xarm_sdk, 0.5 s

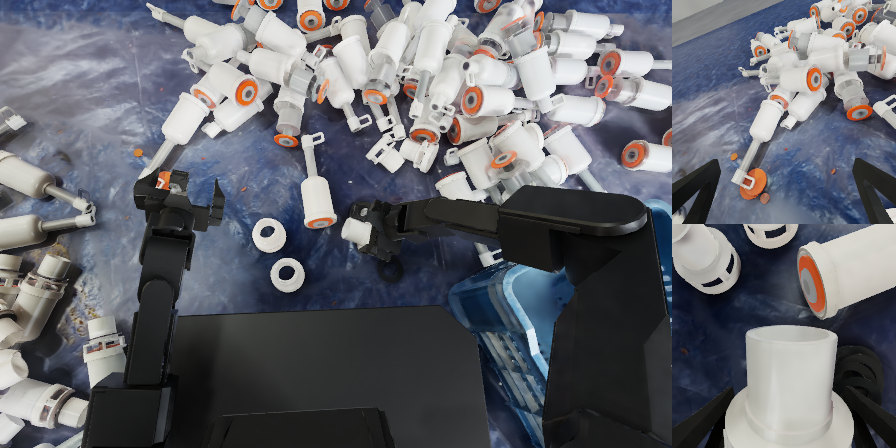R 363 -130 104, 5 53 -85, 97 -24 -9, 80. L 435 224 286, 92 0 -39, -12 -95 -29, 99. Camera 162 -11 955, 26 -6 -96, -4 -100 5
right.set_servo_cartesian([363.1, -130.0, 104.2, -174.2, -31.6, 73.1])
right.set_gripper_position(676)
left.set_servo_cartesian([435.4, 224.1, 285.7, -143.8, -61.0, -39.7])
left.set_gripper_position(845)

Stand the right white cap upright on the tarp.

right.set_servo_cartesian([349.3, -66.7, 95.0, -175.8, -42.7, 82.3])
right.set_gripper_position(657)
